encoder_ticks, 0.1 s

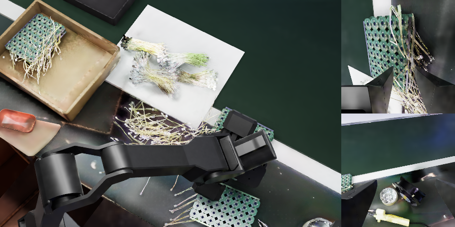R joints 0 69 73 -43 1 0, 354 -232 284, 78 -1 -63, -1 -100 1, 86. L joints -29 109 70 -28 -23 51, 404 84 45, 50 16 -85, -82 -20 -53, 30. Camera 76 -55 975, 30 28 -91, 69 -73 0
2049,2836,2880,1561,2056,2048,86,1719,3293,2849,1732,1788,2631,30

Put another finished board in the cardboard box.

2049,2836,2880,1561,2056,2048,86,1730,3317,2851,1761,1792,2643,30
